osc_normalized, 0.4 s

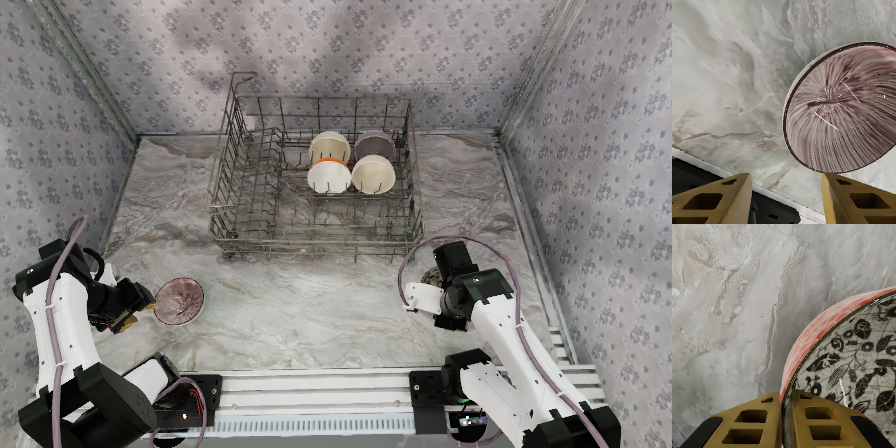R 148 -287 72, 18 -4 -98, 96 -23 18, 3. L 141 360 121, 12 -16 -98, 65 -74 20, 34. Camera -119 -48 902, 51 0 -86, -2 -100 -1

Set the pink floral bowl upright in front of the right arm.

[0.001, 0.004, -0.005, 0.000, 0.000, 0.000, 1.00, -0.006, 0.000, 0.000, 0.000, 0.000, 0.000, 0.28]
